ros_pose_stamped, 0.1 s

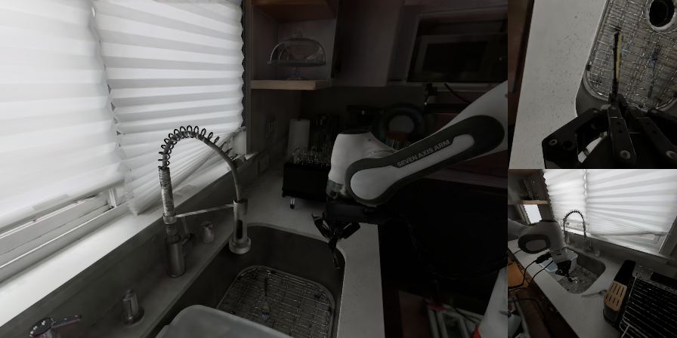R 379 -116 80, 4 -2 -100, 94 34 3, 6. Camera 327 533 549, 41 -84 -36, -90 -44 0
pose: {position: {x: 0.3792, y: -0.1158, z: 0.0797}, orientation: {x: 0.573, y: 0.819, z: 0.003, w: 0.021}}
gripper: {position: 0.0063}

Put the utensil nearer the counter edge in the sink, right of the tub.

pose: {position: {x: 0.4441, y: -0.0977, z: 0.0188}, orientation: {x: 0.594, y: 0.804, z: -0.001, w: 0.002}}
gripper: {position: 0.0000}
